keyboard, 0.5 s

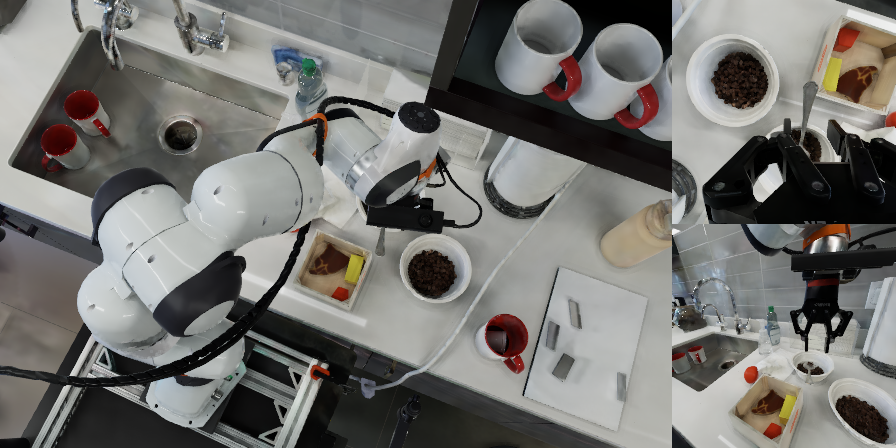R 113 1235 378, -5 97 -22, -99 -2 13, 41. Camera 1401, 0 96 29, 100 0 0

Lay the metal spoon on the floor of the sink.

> a10 f25 w2
